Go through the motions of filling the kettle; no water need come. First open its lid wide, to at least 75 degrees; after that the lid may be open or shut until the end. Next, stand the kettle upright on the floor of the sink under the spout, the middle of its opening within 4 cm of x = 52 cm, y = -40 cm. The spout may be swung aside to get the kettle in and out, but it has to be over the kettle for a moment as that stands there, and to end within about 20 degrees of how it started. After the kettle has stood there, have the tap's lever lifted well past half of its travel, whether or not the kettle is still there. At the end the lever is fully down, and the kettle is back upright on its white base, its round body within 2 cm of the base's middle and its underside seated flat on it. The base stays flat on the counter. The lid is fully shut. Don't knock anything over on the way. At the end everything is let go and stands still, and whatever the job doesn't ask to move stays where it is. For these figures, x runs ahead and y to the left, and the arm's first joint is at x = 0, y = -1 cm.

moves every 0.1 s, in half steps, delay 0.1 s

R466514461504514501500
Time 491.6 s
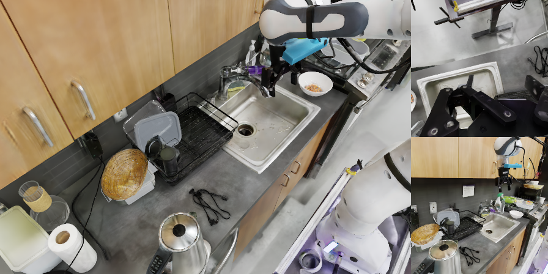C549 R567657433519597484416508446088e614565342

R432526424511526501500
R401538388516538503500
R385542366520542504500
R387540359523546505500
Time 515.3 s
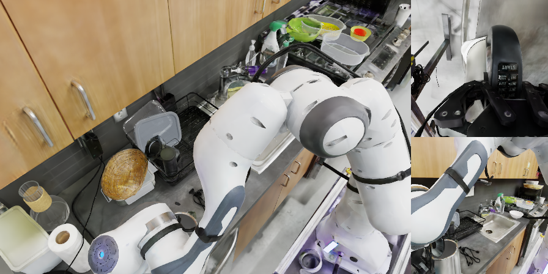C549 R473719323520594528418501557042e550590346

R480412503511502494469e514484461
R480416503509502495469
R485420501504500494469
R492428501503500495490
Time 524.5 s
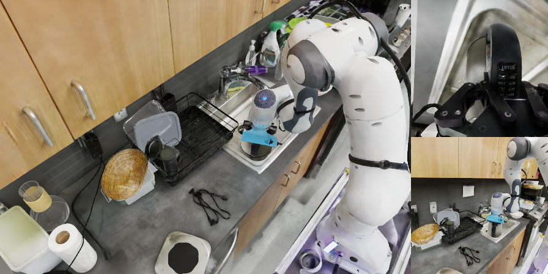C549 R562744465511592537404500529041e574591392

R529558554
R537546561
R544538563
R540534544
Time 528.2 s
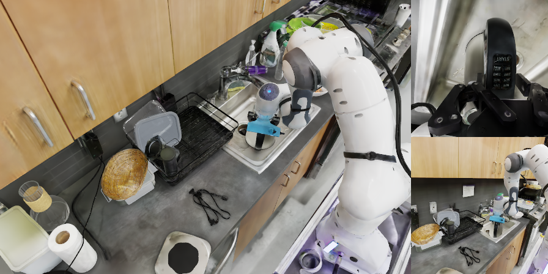C549 R570753486511592538404500528062e577604405

R500516487
R498506494
hold
R494456487
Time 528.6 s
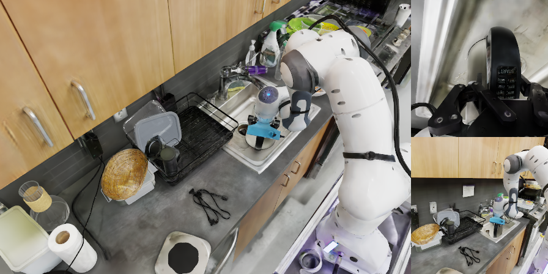C549 R571756484512592537404501528062e577605406

R490416472
R485378456
R485352442
R489340436
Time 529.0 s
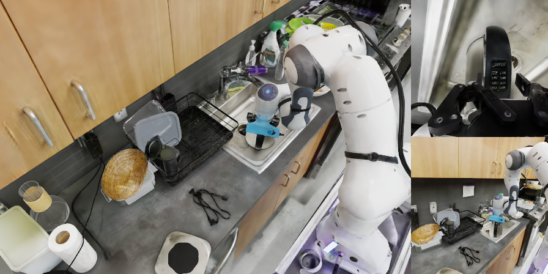C549 R568748482511592538404500529062e579599402

R494340432
R499346452498502507500
R501354470499504515500
R503362508503508528500
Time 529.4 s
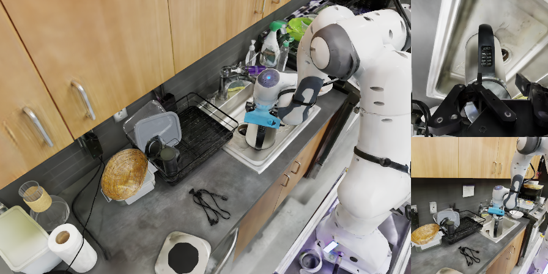C549 R564728478509592539405497530062e588584390

R505370539506512538500
R499382566510514547500
R492392583513514552500
R484410598514516554495
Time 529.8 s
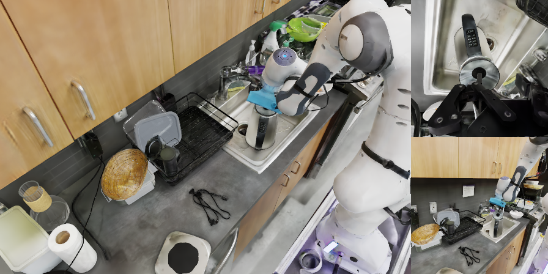C549 R563709484495591542410478538062e598576383

R477424609517516556495
R466446625520518559487
R455464644521518563490
R447486655520520565484
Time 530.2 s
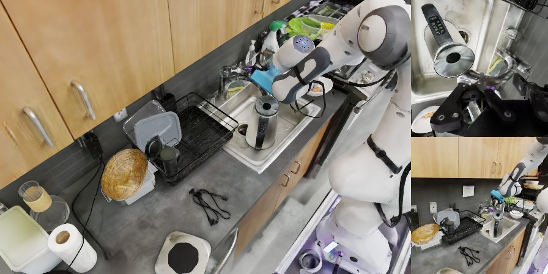C549 R559698498476583550424452543051e608578387

R441498663519522568491
R436502667515516552493
R430500669510512537500
R447494630507508521500
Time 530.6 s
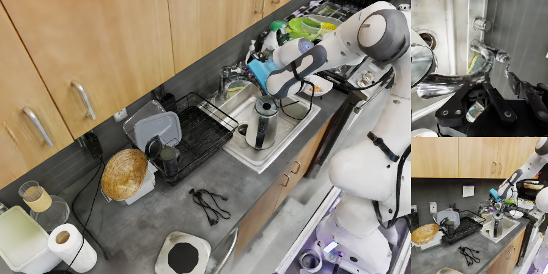C549 R551698516459571558443431544039e616590401

R465488590506506513500
R484490554503506508500
R499490534
R508490525
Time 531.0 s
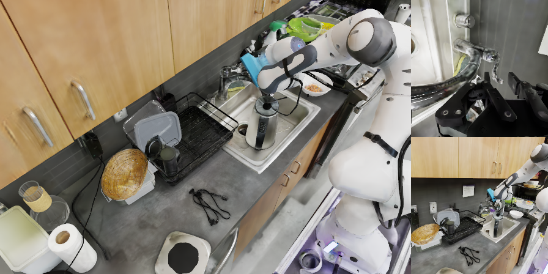C549 R544698527455566560448426543038e616599409

R510490522
R508492516
R503496509
hold
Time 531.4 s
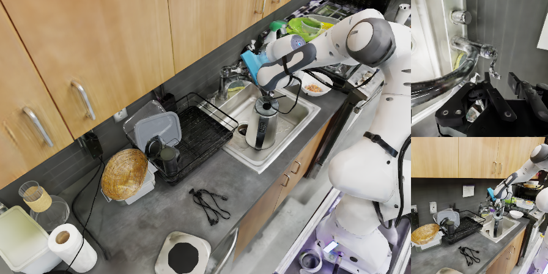C549 R545697530456566561451426545038e616600410

hold
hold
hold
hold
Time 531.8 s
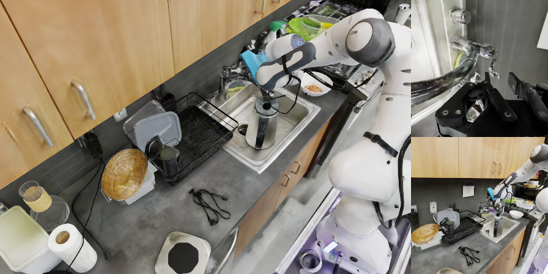C549 R545697530456566561450426545038e616600410

hold
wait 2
R495516516
R490536533
R482546542
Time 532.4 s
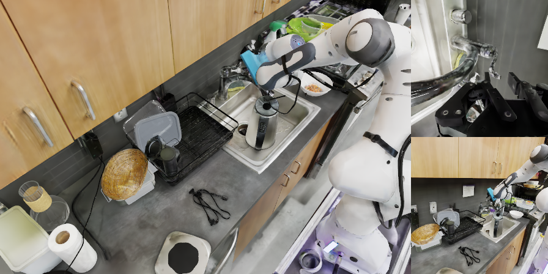C549 R545697530456566561450426545038e615601410

R477550546
R482536535
R487520525
R492498520
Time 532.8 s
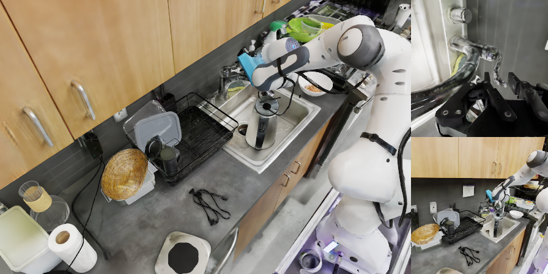C549 R542703535455566560450426545038e614607414

R493484517
R491474518
R489472518
R487472517
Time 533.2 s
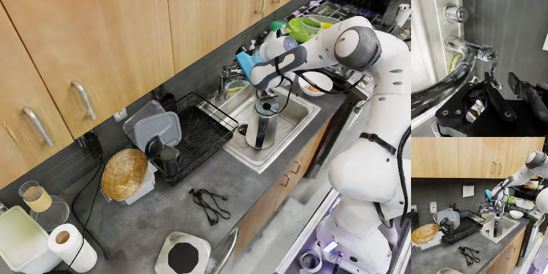C549 R540702537455566561450425544038e613608415

R485466518
R480462522
R478460522
R478462522
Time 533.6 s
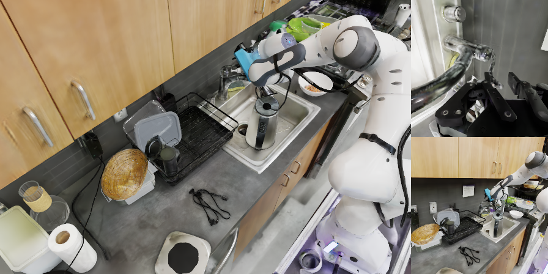C549 R539701539456567560449426545038e612608415

R479464520
R484470516
R489476510
R492480509
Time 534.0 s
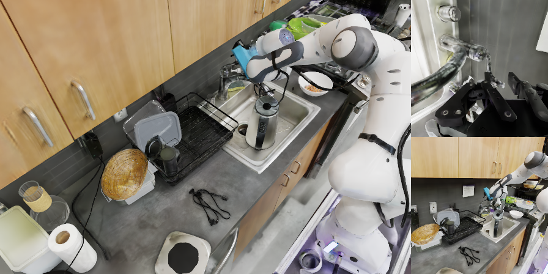C549 R537698540456567560449426544038e610608415

R494482506
R494482506
R494482506
R494482506
R497486505
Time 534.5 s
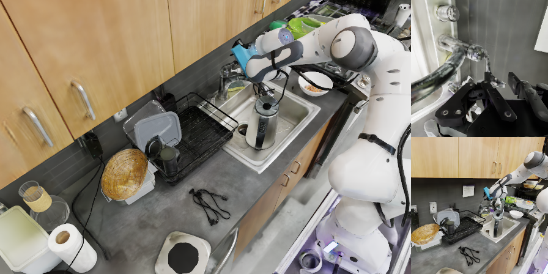C549 R536698541456566560449426544038e610608415

R501490502
R504492499
R505494496
R505496496
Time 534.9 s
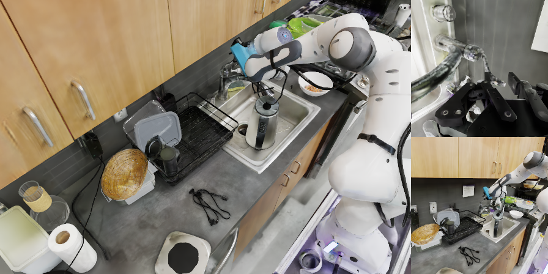C549 R536696542456566561450426544038e609608415

R505500496
R507504496
R506506494
R506508494
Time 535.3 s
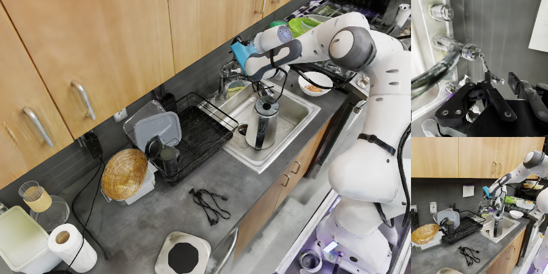C549 R536695542456566561450425544038e609608415

R504510494
R504512492
R502510493
R500508494
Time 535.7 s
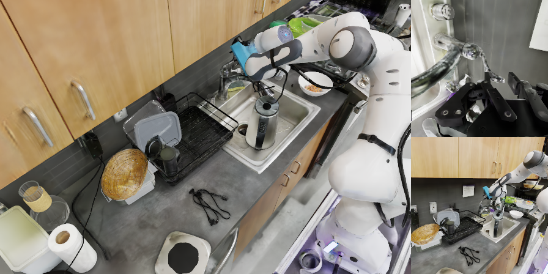C549 R536695542456566561450426544038e609607415

R501504497
hold
hold
hold
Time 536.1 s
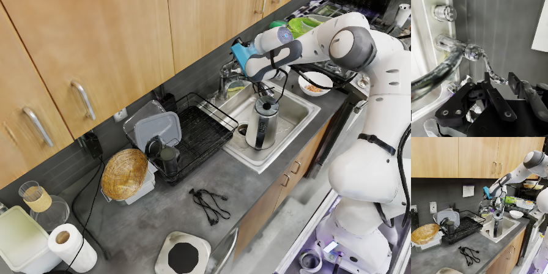C549 R536696541456566561450426545038e609607415

hold
hold
hold
hold
hold
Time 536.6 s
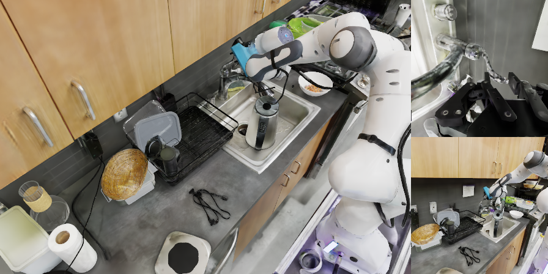C549 R537696541457566561450426545038e609607415

R504518499
R509538497
R520546489
R528550482
R534556476
R539562470
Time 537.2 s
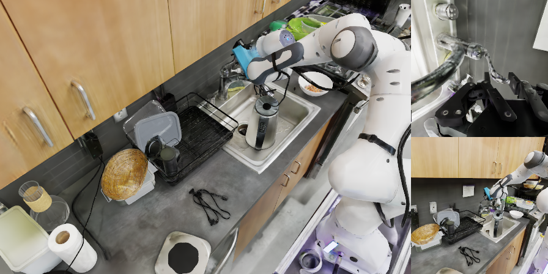C549 R538698540456565562450425543038e610608415

R537564471
R531560473
R521548482
R511538490
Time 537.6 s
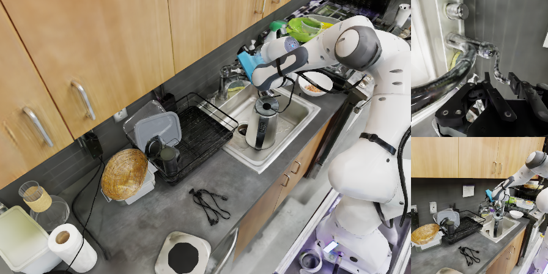C549 R543702537456565562450425544038e613608415

R505530496
R502526499
R500524500
R500524500
R500522500
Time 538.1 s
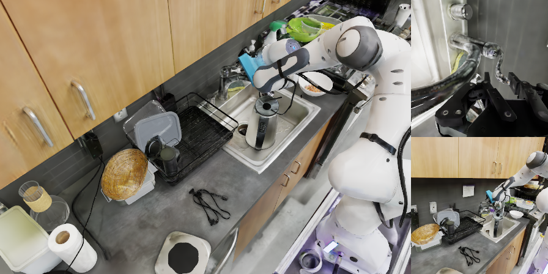C549 R544704536456566562450425544038e614608415

R500520500
R500520500
R500518500
R502518499
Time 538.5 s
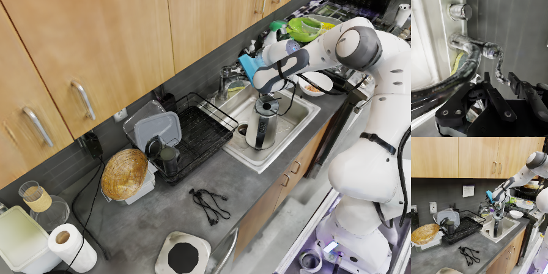C549 R544704536456565562451425544038e614608415

R502518499
R502518499
R502518499
R502518499
R502518499
R502518499
R501496496
R499474490
R511456475497498497508
R520436459497498497508
R534422444497498497516
R545412432499500496510
R553436400494494481511
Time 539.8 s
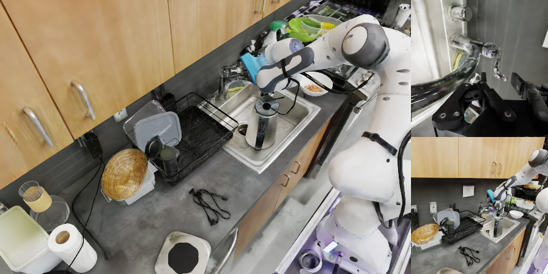C549 R546700532455565562451425543053e617604412

R555462370489488466500
R554482347482484453506
R557490335480482448500
R560498339483482442505
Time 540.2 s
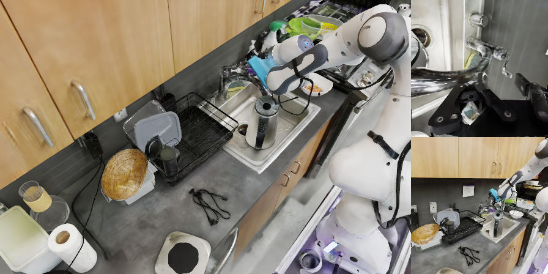C549 R552698518460573555438434543062e619592403

R565504343484482440500
R564520350485482437500
R555528355485480437500
R543542365485480437500
